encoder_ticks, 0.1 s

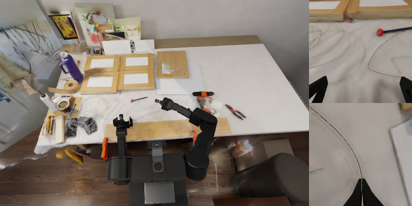R joints -65 29 78 -80 -36 10 52, 590 -96 26, 61 20 -76, 77 -37 52, 1. L joints 3 -6 3 119 5 0 -55, 446 242 66, 92 2 -38, 1 -100 -3, 99. Camera -182 20 1208, 55 -2 -83, -6 -100 -1
1311,2373,2939,1140,1642,2163,2638,1,2083,1974,2083,3399,2106,2053,1427,99

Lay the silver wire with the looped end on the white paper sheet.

1254,2385,2920,1186,1619,2215,2620,0,2083,1974,2083,3399,2106,2053,1427,99
